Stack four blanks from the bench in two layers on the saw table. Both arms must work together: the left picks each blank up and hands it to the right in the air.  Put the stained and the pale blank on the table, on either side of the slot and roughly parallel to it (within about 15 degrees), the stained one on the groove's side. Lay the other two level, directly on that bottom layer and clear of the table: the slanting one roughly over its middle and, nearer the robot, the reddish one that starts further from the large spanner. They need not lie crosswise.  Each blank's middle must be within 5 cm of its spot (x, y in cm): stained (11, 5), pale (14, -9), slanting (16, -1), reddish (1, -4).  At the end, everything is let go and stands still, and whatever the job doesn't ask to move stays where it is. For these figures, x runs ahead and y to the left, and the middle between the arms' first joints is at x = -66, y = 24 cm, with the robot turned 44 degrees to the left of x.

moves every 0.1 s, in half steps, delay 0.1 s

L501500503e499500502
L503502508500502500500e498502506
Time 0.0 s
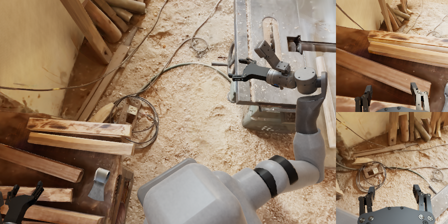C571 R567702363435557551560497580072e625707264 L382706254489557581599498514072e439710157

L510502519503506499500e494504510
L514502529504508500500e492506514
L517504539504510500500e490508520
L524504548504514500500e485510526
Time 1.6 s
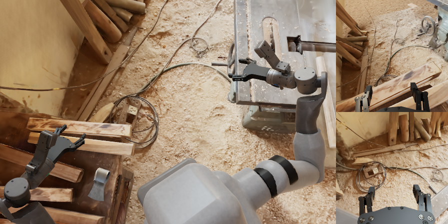C571 R567702363435557551560497580072e625707264 L419704303534549580589510456072e423712187

L587492561503536520500e466472562
L584498553500536522500e467468560
L580502547499534523500e470462559
L574506541498532525500e471456555
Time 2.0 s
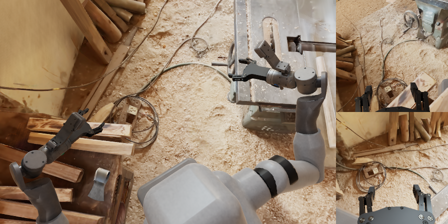C571 R567702363435557551560497580072e625707264 L437704315546554570572522435072e417706200

L566512533498530527500e472452553
L556518527496530531500e473448550
L546524521495528533500e475444546
L534528516494526532500e476440542
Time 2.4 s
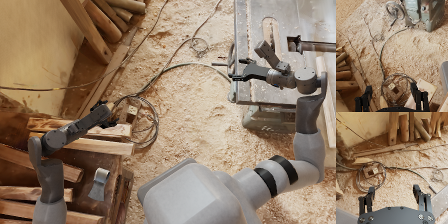C571 R567702363435557551560497580072e625707264 L451707321549565558550533420072e411696210

L520532510493524534500e481438537
L504532506493520534500e483436532
L493534501493518534500e485436526
L478534500492516536500e487434523
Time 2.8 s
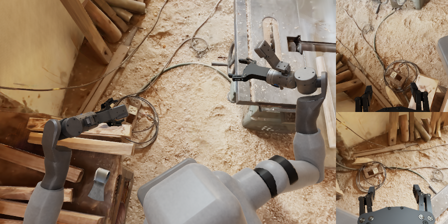C571 R567702363435557551560497580072e625707264 L455714322540579546527538412072e407684218

L467532497490514535500e490434520
L455528495491512533500e491436516
L447524494492510531500e494438510
L439520491492508531500e495440507
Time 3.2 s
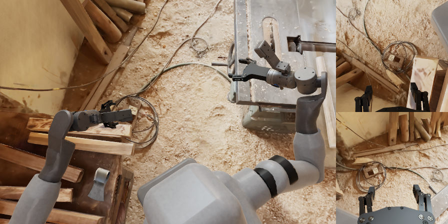C571 R567702363435557551560497580072e625707264 L448721321525589537509536407072e405671221

L431516489492506531500e499442504
L428512486491504529500e499446502
L428506486492502525500e501450498
L430502487493502523500e501454496
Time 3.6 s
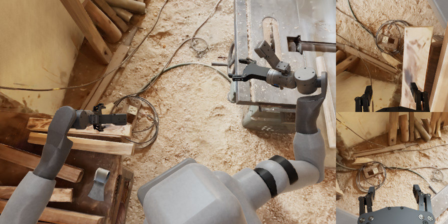C571 R567702363435557551560497580072e625707264 L434725319507595531498531405072e405660222

L431500485494500521500e501458496
L437496485494498519500e501464496
L443494486493498517500e503470497
L453494488495500513500e503474497
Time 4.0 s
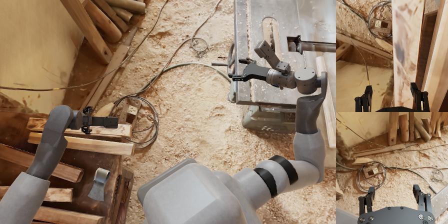C571 R567702363435557551560497580072e625707264 L421725315493596526493525404072e405652221

L463494491497500512500e501478496
L473494493499500508500e501486496
L484496496e501492498
L492498499e500496500
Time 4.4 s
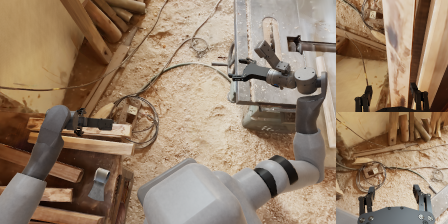C571 R567702363435557551560497580072e625707264 L415725314487596524492523403072e405649220

L496500500
hold
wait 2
L498508499491498511500
L496518499484496524500
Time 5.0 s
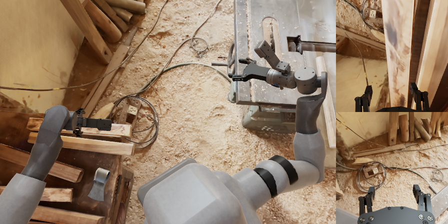C571 R567702363435557551560497580072e625707264 L414725313485596522492521403072e406648222

L504522500482498527500
L501524498481498527500e544458567
L501522498481498525500e551454570
L491516501484498530500
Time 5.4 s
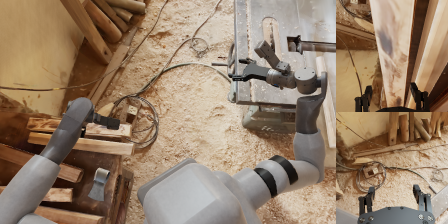C571 R567702363435557551560497580072e625707264 L414730313468594509491507401072e412643233

L496514500489498517500
L500512500
L499516497e517478511
L501522498e520476515
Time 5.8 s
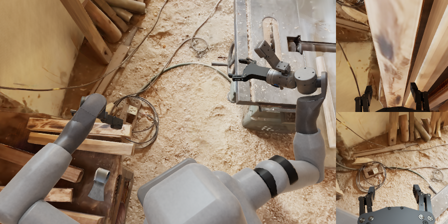C571 R567702363435557551560497580072e625707264 L414733313459591503492500400072e418641241

L493516501
L496522499
L501522496500500500490
L500518496500500500490
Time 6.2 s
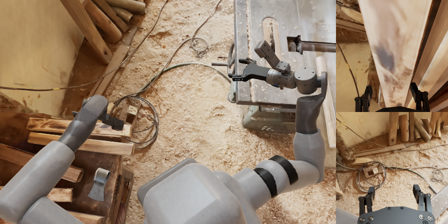C571 R567702363435557551560497580072e625707264 L413737313458591503492500400071e420639243

L500516496500500500484e507496505
L500516494500500500489e507496505
L499510497499500502494
L500508500
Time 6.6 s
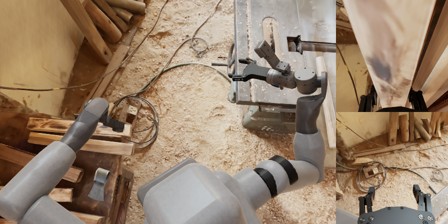C571 R567702363435557551560497580072e625707264 L413740312458591503492500400054e421639244

L500506500500500500460
L500504500500502500460
L502502501500502500460
L502502501500500500460
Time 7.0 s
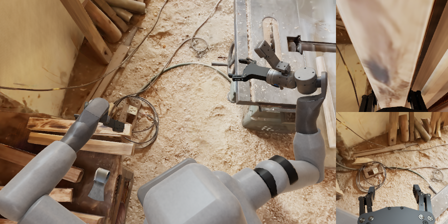C571 R567702363435557551560497580072e625707264 L413740312458591503492500400049e421639244

L502502501500500500460
L502486501
L502470501
L499442502
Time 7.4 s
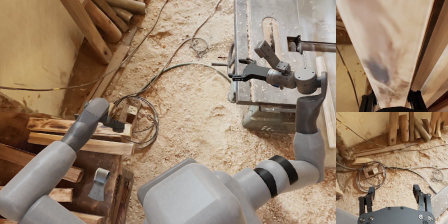C571 R567702363435557551560497580072e625707264 L414739311459591502492499400050e421638243

L497422507
L498408510
L499404508
L499438508e516458487
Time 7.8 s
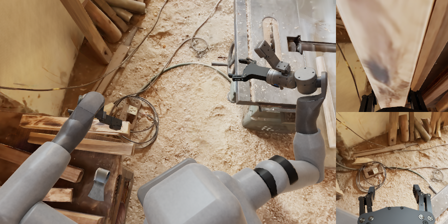C571 R567702363435557551560497580072e625707264 L414725311459591502492498400050e421632240

L499476508e512476496
L495492502
L497494503
L499494504
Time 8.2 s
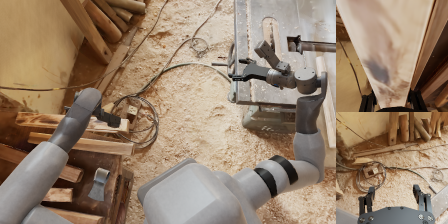C571 R567702363435557551560497580072e625707264 L414720311459591503492499400050e423627239

L499494504
L499496502
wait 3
R494500500e499500502
R478496500502494501500e498502510
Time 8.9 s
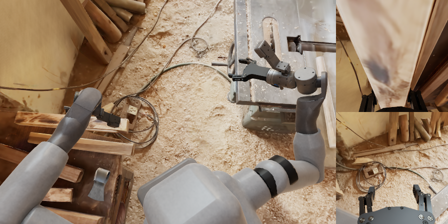C571 R567702363435557551560497580072e624707265 L413720312458591503492500400050e423627238

R456490497506484502500e494502521
R434486497507478503500e491504533
R416482494509474504500e487504542
R399476487511468504500e486502550
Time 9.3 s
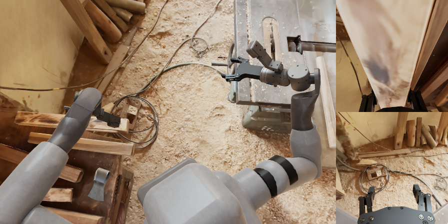C571 R557700363429554545551495586072e623707269 L413720312458591503492500400050e423627238

R389472481512464503500e483498558
R383470474514460502500e481494563
R381466463517456500500e480488565
R384466455520456499500e479482567
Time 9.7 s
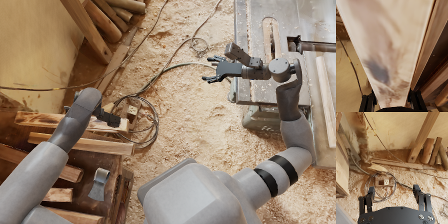C571 R533695358418549529526487596072e620706281 L413720312458591503492500400050e423627238

R389470449520456497500e479476567
R398474444519456495500e479470567
R408480439520456493500e482464566
R421486438521456491500e484458560
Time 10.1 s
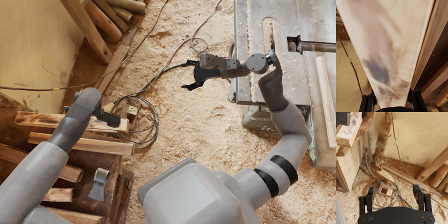C571 R511690347413549508494473596072e616701294 L413720312458591503492500400050e423627238

R434494439522458489500e486454555
R448500442520462489500e489452549
R463508448518466488500e492450542
R475512455518470488500e497450535
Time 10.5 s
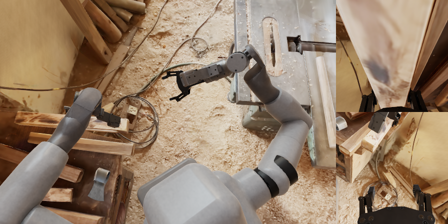C571 R498689334417555490464461585072e613692305 L413720312458591503492500400050e423627238

R485516464516472487500e497450529
R494518472514476486500e498450525
R502520479512480487500e501454520
R506518485511484489500e503458514
